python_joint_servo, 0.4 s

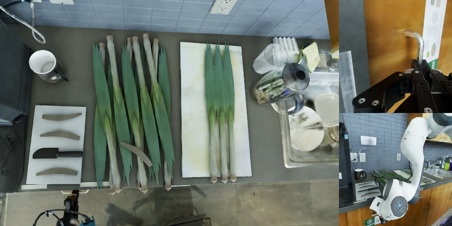R joints 30 38 26 -129 -104 126 61, 386 383 26, 71 -10 -70, -69 9 -72, 9. Camera 489 141 998, 15 -16 -97, -16 -98 14
arm.servo_j([0.526, 0.657, 0.459, -2.248, -1.808, 2.202, 1.063])
arm.gripper.move(0.009)

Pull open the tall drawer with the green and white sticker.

arm.servo_j([0.591, 0.636, 0.549, -2.330, -1.722, 2.119, 1.143])
arm.gripper.move(0.000)
